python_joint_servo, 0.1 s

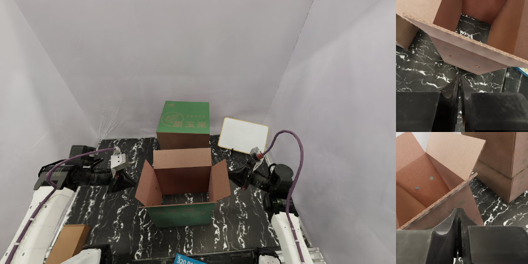R joints -7 56 40 10 -66 14, 273 -181 281, 52 85 -6, 80 -51 -31, 0. L joints 2 66 76 -73 55 53, 218 191 283, 29 -81 -52, -92 -38 7, 0. Camera -78 -56 867, 71 0 -71, 2 -100 1
right.servo_j([-0.123, 0.981, 0.690, 0.181, -1.153, 0.236])
right.gripper.move(0.000)
left.servo_j([0.041, 1.160, 1.331, -1.274, 0.959, 0.922])
left.gripper.move(0.000)

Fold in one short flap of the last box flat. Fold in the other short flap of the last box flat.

right.servo_j([-0.146, 0.967, 0.691, 0.068, -1.199, 0.306])
left.servo_j([0.025, 1.192, 1.387, -1.309, 1.065, 1.009])
